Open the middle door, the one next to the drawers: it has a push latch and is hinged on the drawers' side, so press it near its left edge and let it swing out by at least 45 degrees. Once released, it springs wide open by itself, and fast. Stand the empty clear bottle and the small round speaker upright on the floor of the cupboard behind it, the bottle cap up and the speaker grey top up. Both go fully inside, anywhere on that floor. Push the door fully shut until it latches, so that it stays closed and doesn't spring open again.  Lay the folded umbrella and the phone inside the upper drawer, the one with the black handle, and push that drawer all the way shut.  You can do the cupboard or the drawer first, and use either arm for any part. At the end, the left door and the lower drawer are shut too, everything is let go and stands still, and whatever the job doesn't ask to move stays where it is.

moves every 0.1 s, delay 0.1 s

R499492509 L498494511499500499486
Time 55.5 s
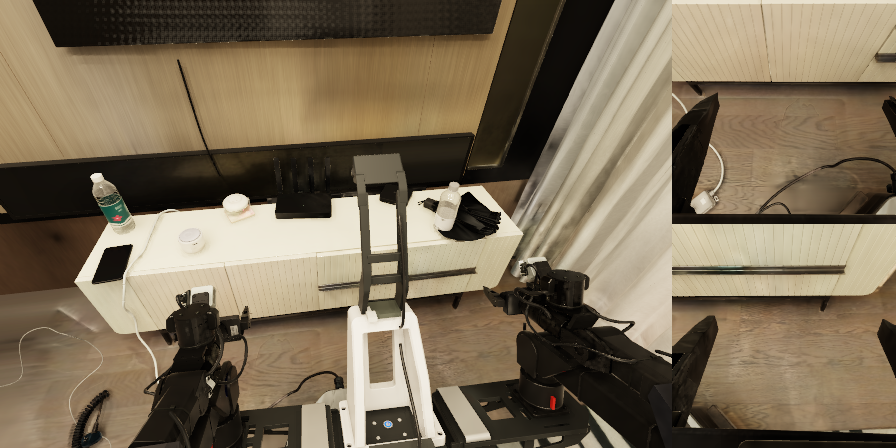C541 R603662377491548587599498511101 L436660358487546588599499515101

R497484518502500501500 L496489522497500499486
R496477528503500501500 L494488536495500498473
R495477534502500501500 L491490543494499498480
R494479539501500501500 L490498547493499497471
R493482542500499500500 L491503549493500497480
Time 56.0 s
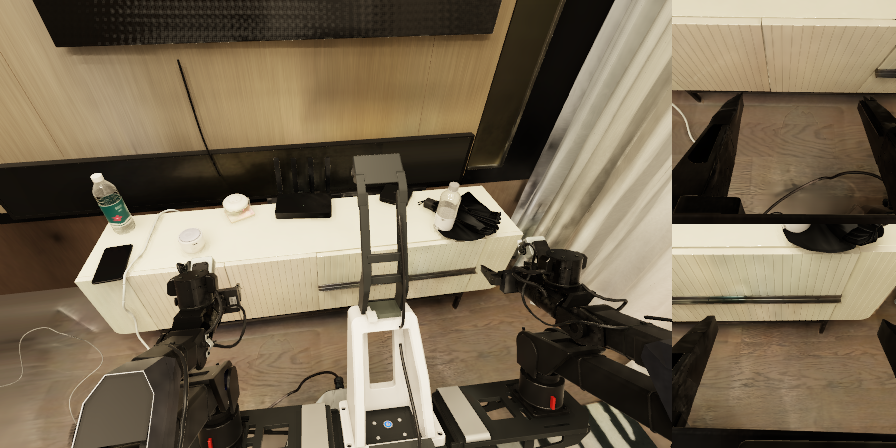C541 R601652388491542590599499510101 L434654373488550586599497515065

R492487544500499500500 L488511548493498499473
R491491545500498501500 L489516547494499499482
R490497546499497502500 L492524545494501499475
R494499547500498501500 L490527543494500500483
R495504548500497501500 L489533539494500500480
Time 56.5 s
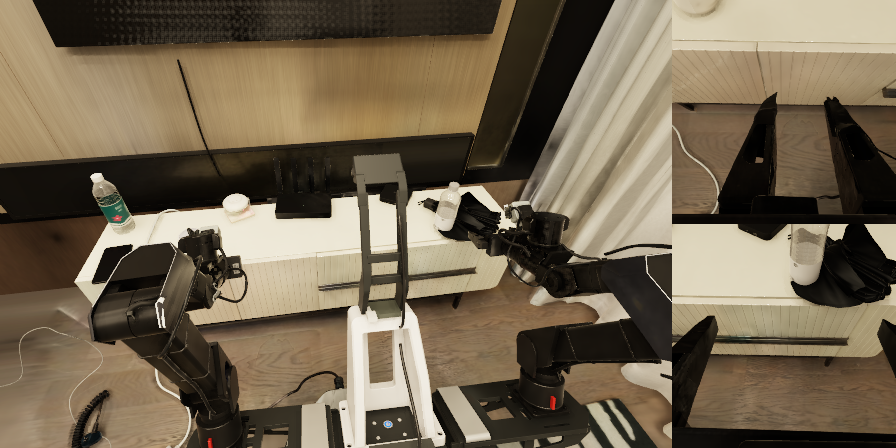C541 R597643409486536592599500515101 L429659396489557581599497516023

R495508549500496501500 L489535537494500500488
R498514549499495501500 L488541532494500500488
R499518548499494501500 L489542530495500500495
R505523545499495500500 L489545524495500500500
R507526543500495500500 L489545521495500500500
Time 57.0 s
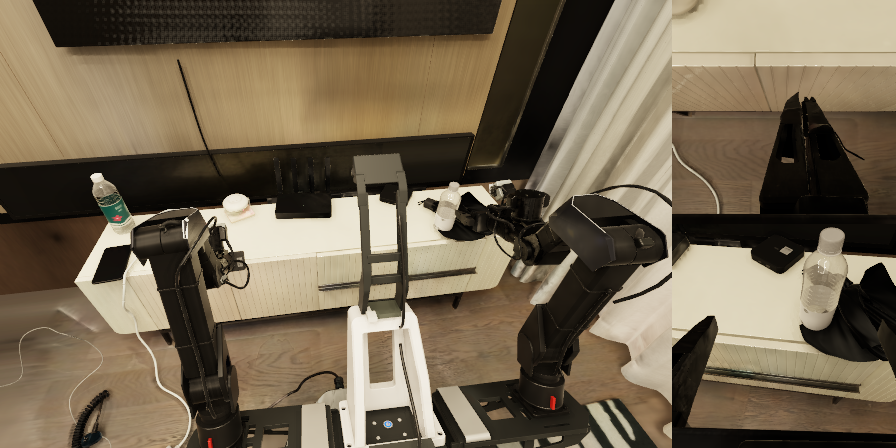C541 R594643430475531592597501526101 L424676413490563577599498515000

R510529538499495500500 L490544516495500500500
R512531534499495500500 L491542513496500500500
R514530528499496500500 L492538509497500500500
R514530523499497499500 L493536506497500500500
R513527518499498499500 L494531504497499500500
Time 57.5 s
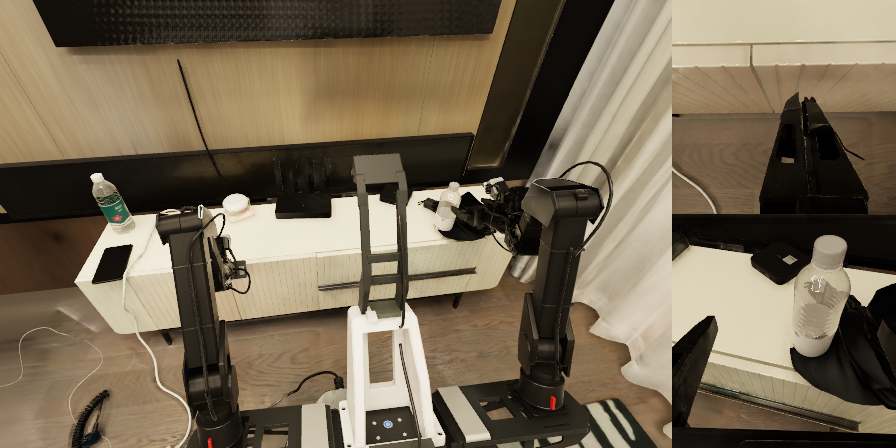C541 R597653447465527590593500536101 L420697420490567573599499514000

R512524515499497500500 L495527503497499500500
R510520512 L496520503
R510517510500499500500 L496517502
R505510505 L497510500
R504507503 L498505499
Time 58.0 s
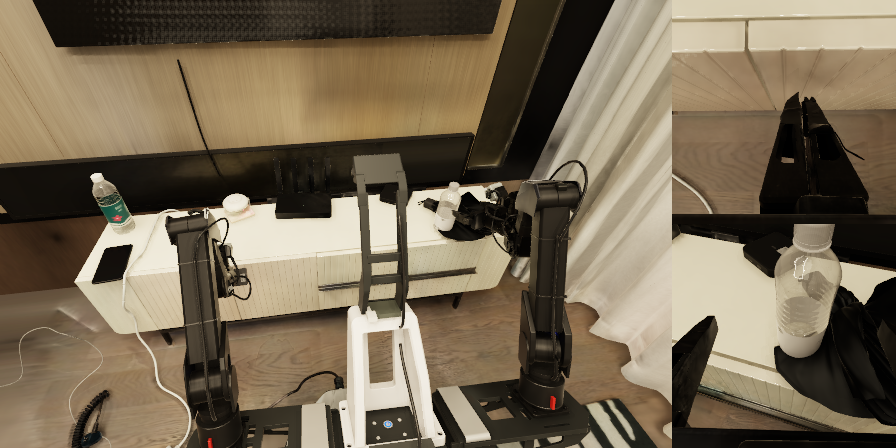C541 R601660451462527588592500540101 L419705422490569572599499514000

R502503501
hold
hold
hold
L497500509
L495500518
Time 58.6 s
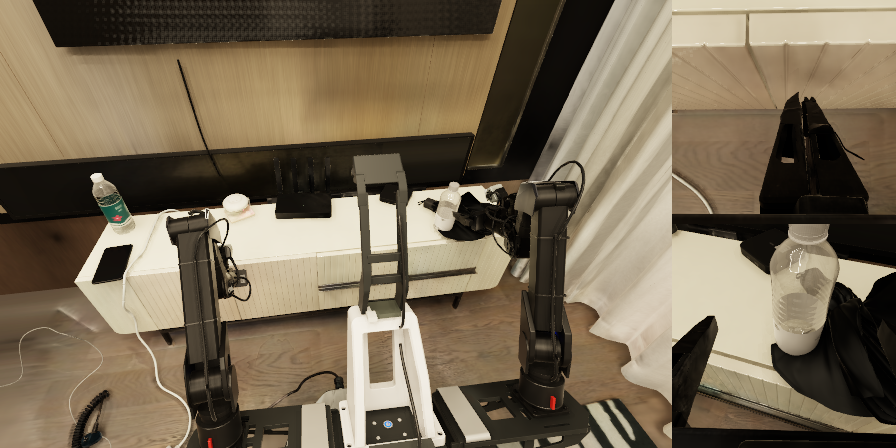C541 R601661452462527588592500540101 L419706423490569572599499514000

L495496521503500501500
L497494517505500501500
L499497509
L499495511504500501500
L498492514505500501500
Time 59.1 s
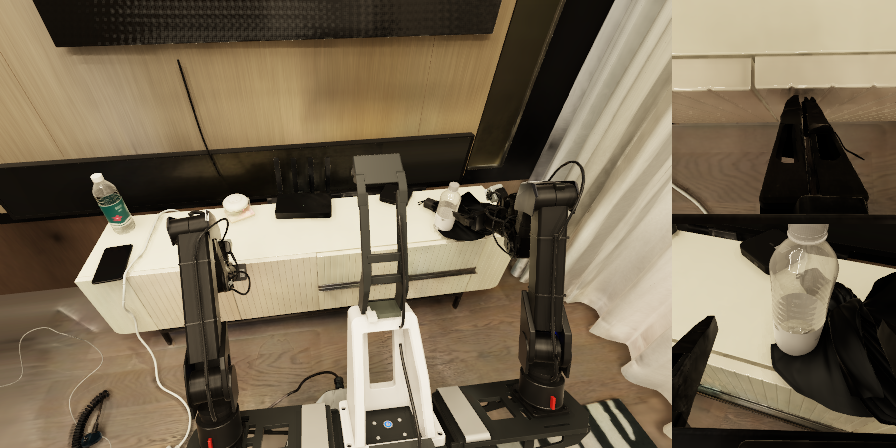C541 R601661452462527588592500540101 L417706427490568573599500514000

L498490517506500501500
L498489518507500501500
L498487519508500501500
L497485521509500502500
L497483523509500502500
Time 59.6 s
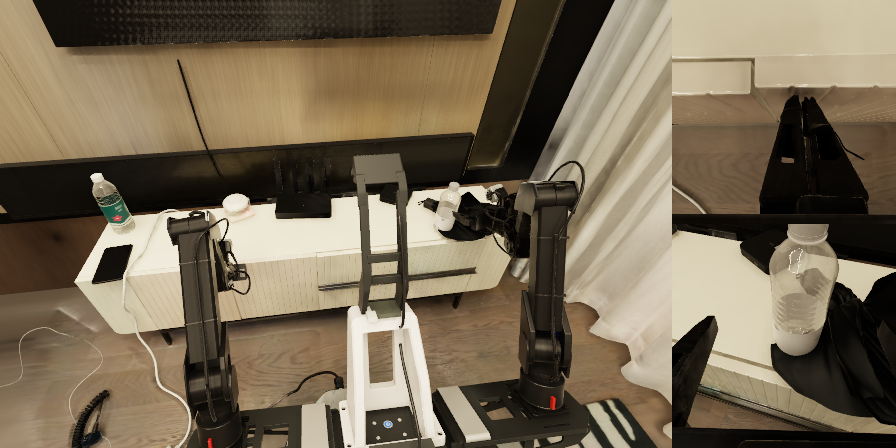C541 R601661452462527588592500540101 L417706428490568573599500514000

L497483524510500502500
L497482524510500502500
L497481523510500502500
L497481523510500502500
L497481523510500502500
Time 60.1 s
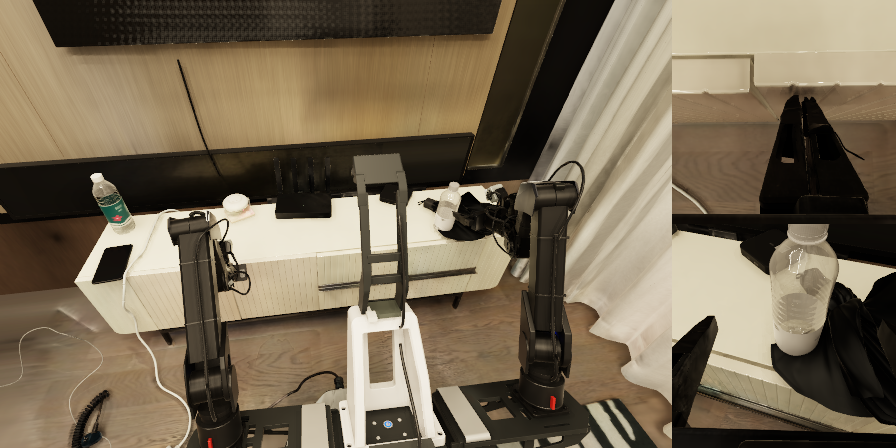C541 R601661452462527588592500540101 L417707428490569572599500514000

L497481523510500502500
L497481523510500502500
L497481523510500502500
L497481523510500502500
L497474515509500502500
L498466507508500501500
L498447504508500502500
L497430509510501502500
L485421521512498503540
L474424527511494503540
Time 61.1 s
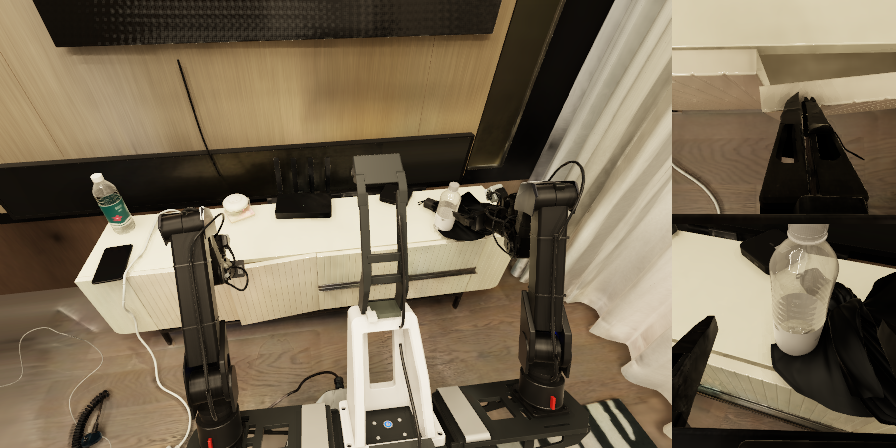C541 R601661452462527588592500540101 L416688428489565576599500514010

L463461518502490500540
L453483519499488500540
L446493522499486500540
L445496522499486500540
L453497519499488500526
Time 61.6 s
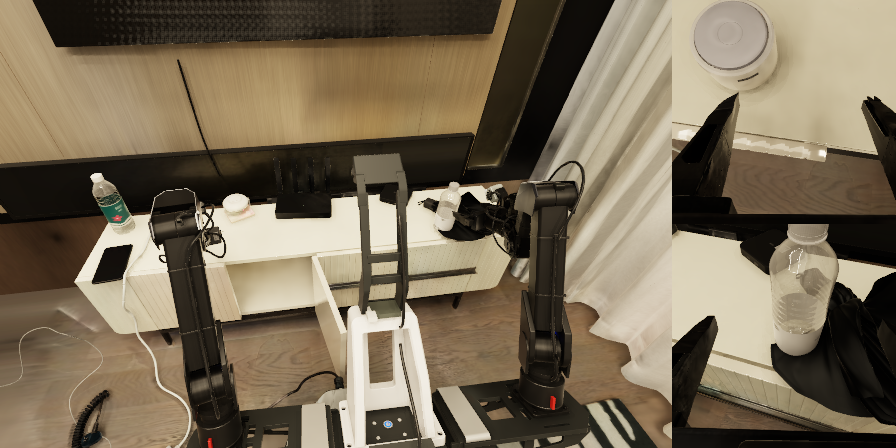C541 R601661452462527588592500540101 L397676437476564573595500531082

L461497515499490500511
L479499509499495500500
L492500503
hold
L500502499
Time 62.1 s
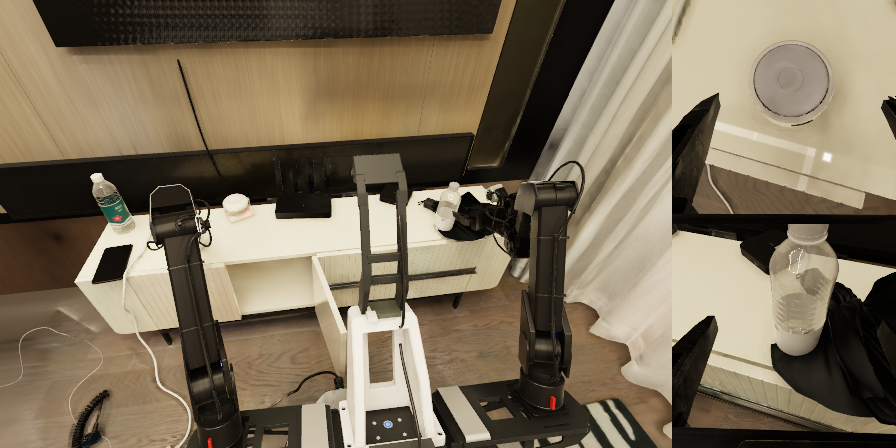C541 R601661452462527588592500540101 L385675442469565569591500541100

L500502500
hold
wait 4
R496506510 L497508506499499499500
R492511520 L495516512
R487518528 L494525515497500499500
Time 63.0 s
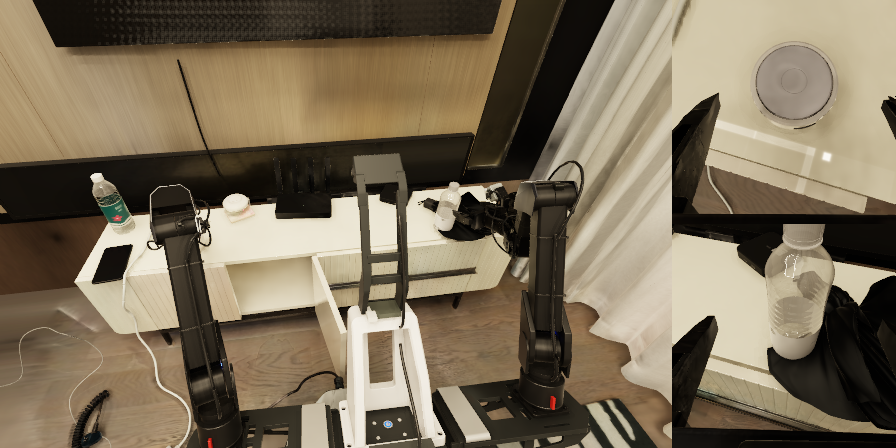C541 R601661454462526589592499539101 L383677443468565568591500542100

R484522530499500501500 L495529516497500498500
R484521529 L496527514
R484519527 L497525511
R486515523 L498522509
R487513521 L498519509
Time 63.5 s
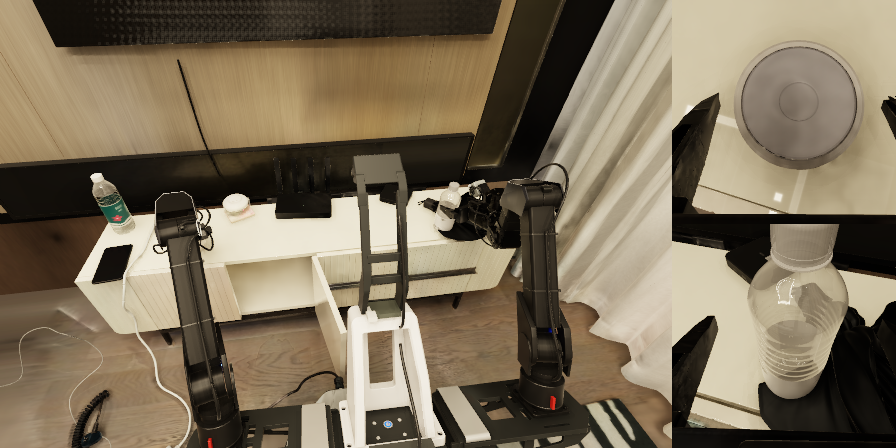C541 R596667468463526589592499538101 L381689449469568566590500543100

R489511516500499500500 L499515507
R491510512 L499512506
R494508506499500500460 L500506504500501500460
R496505502499500500460 L501502503500500500460
R497502500499500500460 L502499502501500500460
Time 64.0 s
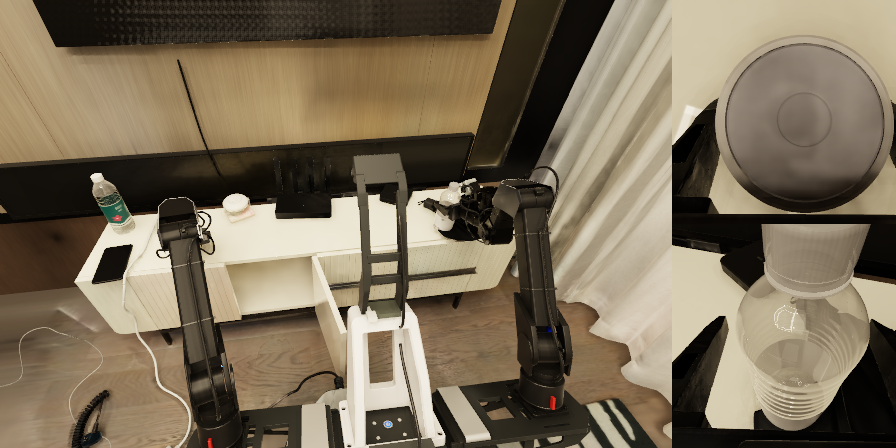C541 R593671475463525589592499538077 L379695451469569566590500543081

R497501500500499500476 L502499502501501500460
R497501500500499500488 L502499501500501500460
R498501499500500500494 L502499501500501500460
R498502499500500500495
R498501499499500500495
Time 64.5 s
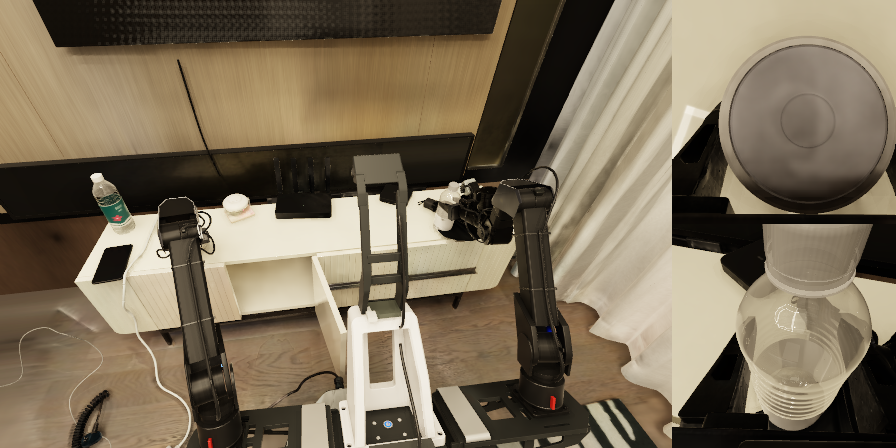C541 R593671475463525589592500538049 L379695451468568566590500543076

R500494497500500500505 L502492496
R501486495 L503485490
R502474491 L502478487
R502463489 L499474488
R503462490 L496479493
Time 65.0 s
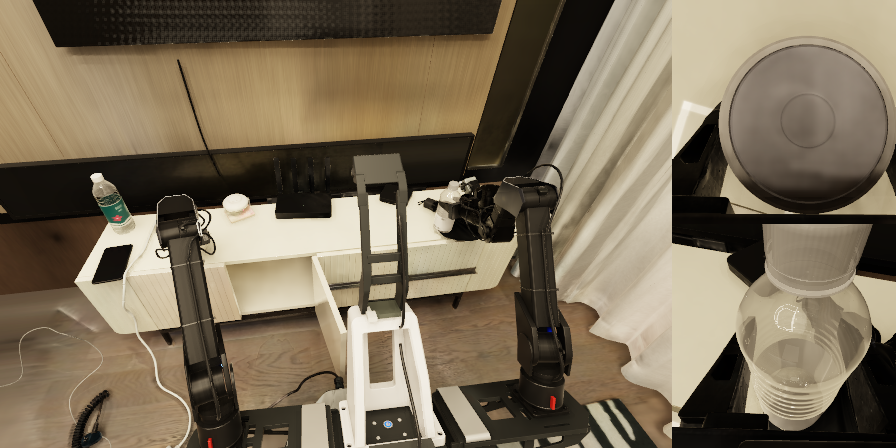C541 R592666472463527589592500539049 L382691447471570565591499542076

R504466492 L495488497
R503480495 L496495499
R503490498 L496496499
R502496499 L496496500
R503499499 L496496500
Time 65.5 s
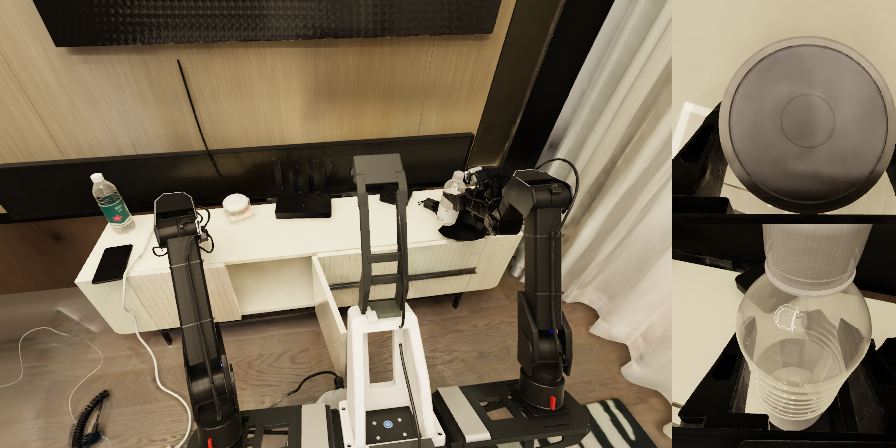C541 R593657470462525589592499539049 L382689447470570565591499542076

R503499499 L497496500
R503499500 L498496501
R502499500 L499497501
L499498501
hold
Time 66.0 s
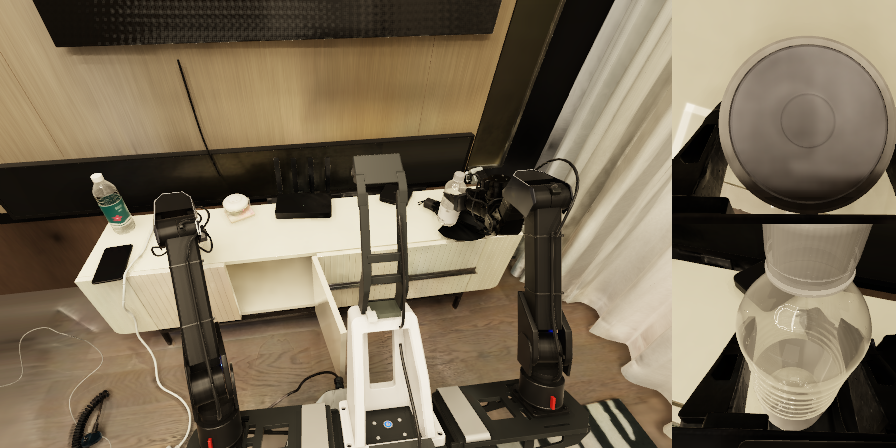C541 R593658470463525589592499538049 L381688446469569566590499543076

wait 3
R498493494500497500500 L516499493500503500490
R496486488500495500500 L531499486499506500490
R493477481500493499500 L549500478498509499490
R489471477501492499500 L558501475498511499490
R483469474502490500500 L561501472498512498490
R479470472503489500500 L561501471498511498490
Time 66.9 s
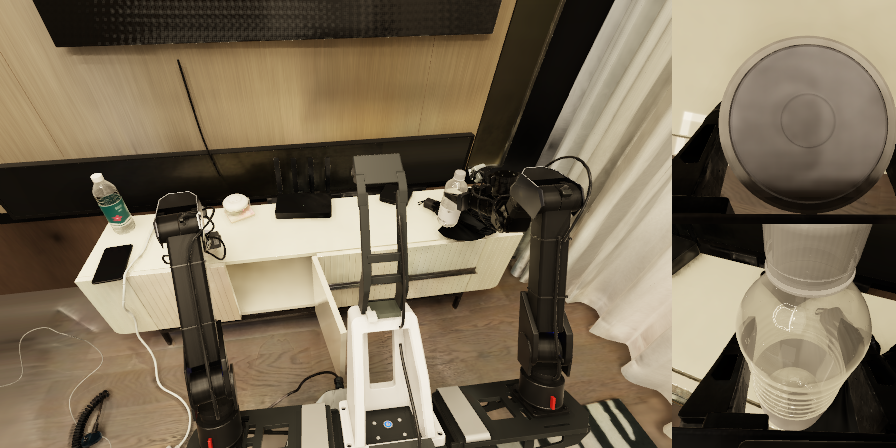C541 R589651462453527584587501549049 L398687438477569569595501531076

R472477472502489499500 L560501471497511499490
R466482472502488499500 L561501472497512498490
R459487473501487501500 L558509473498511498490
R458492475501488501500 L556518474498510499490
R456495477501488501500 L541541481497507498490
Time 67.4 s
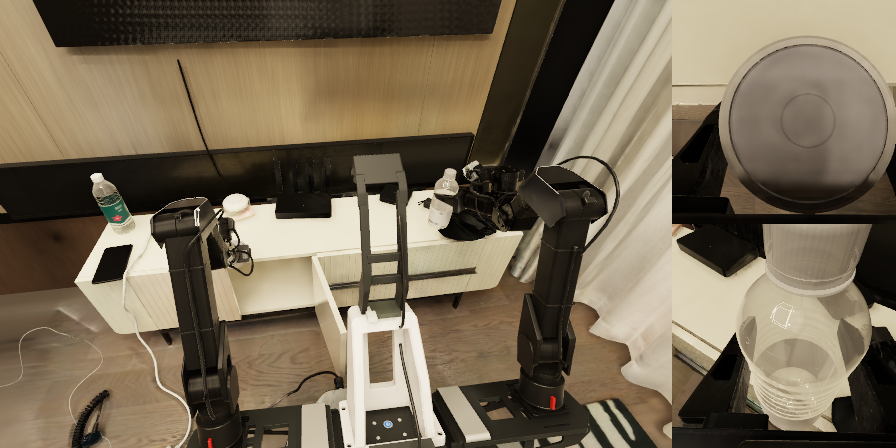C541 R575644450438526574577499564049 L425687426490570571599501514076

R455497477500488501500 L526557489496504498490
R454498479500488501500 L513571492495500499490
R454499480500487501500 L511572493495499499490
R453500481500487501500 L509571494496499499490
R453500484500488501500 L509570495496499499490
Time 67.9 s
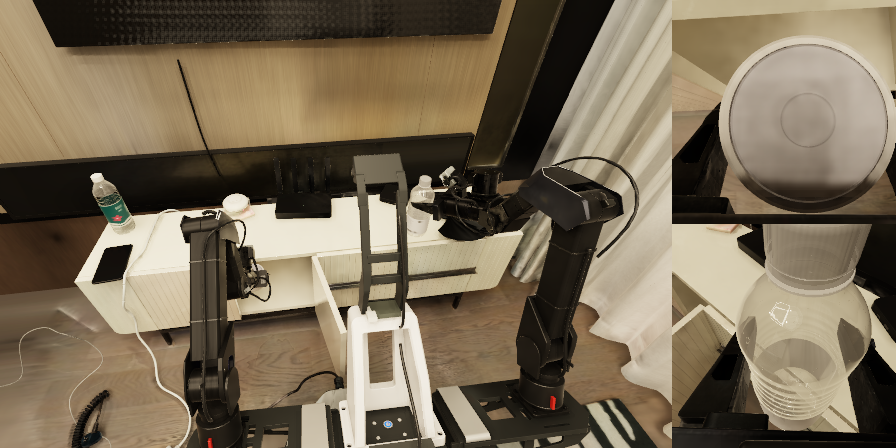C541 R556643440426526561564499577049 L434713424492571570599500511076

R451503486500487501500 L509568497497498499490
R451505487500487500500 L509567498498498499490
R451507488499488500500 L507564503
R450507489499488501500 L505561508498499499490
R450508490499487501500 L500547521500498499490
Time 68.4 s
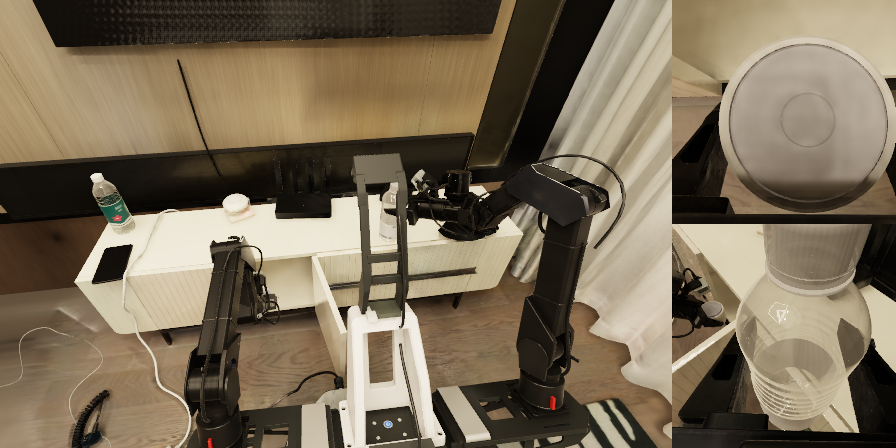C541 R535644434415525547548499588049 L436743425491572568599500513076

R450510490499487500500 L496536531501498500490
R450510491499488499500 L493522538502498500490
R450510490499488500500 L491516539503498500490
R450510490499488500500 L490514538503497500490
R450512489499488500500 L491515537502498500490
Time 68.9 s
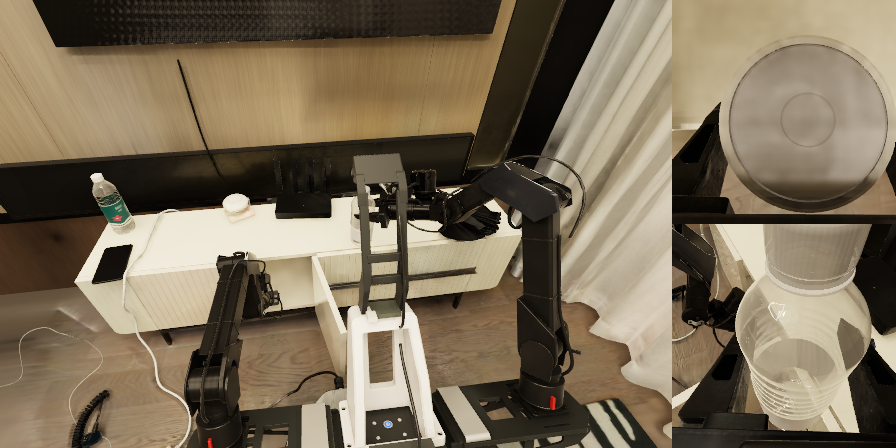C541 R513646431408525530531499595049 L433756442489570570599500516076

R450511489500488500500 L492514533501498500490
R450512489500487499500 L492512530
R452511489499488499500 L494514523501499500490
R454511489499489500500 L496516518
R458511489499490500500 L498518509
